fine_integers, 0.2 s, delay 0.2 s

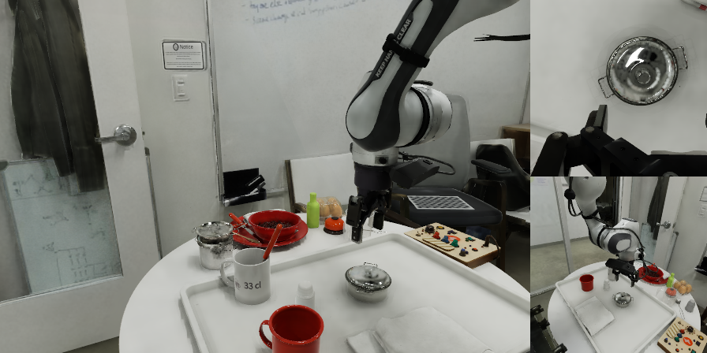R 606 -7 144, 2 1 -100, -25 97 0, 89. Camera 131 516 476, 83 -48 -28, -50 -86 -3
60567,-685,14388,-3988,30917,117,8860

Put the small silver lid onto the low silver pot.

59678,-907,14892,-4023,31187,-1,8821
